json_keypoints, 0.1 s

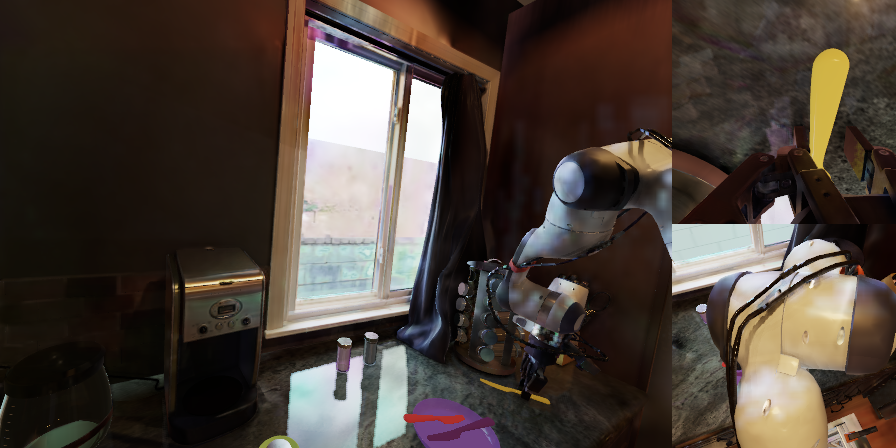R 373 -303 13, 14 13 -98, -58 81 2, 34. Camera 41 577 528, 86 -51 -10, -50 -86 8
{"arm": {"points": [356.1, -317.8, 131.3, 388.5, -324.7, 12.9, 357.2, -280.9, 14.0]}}

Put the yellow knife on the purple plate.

{"arm": {"points": [355.0, -318.8, 128.8, 387.0, -328.6, 10.4, 355.7, -284.6, 10.6]}}
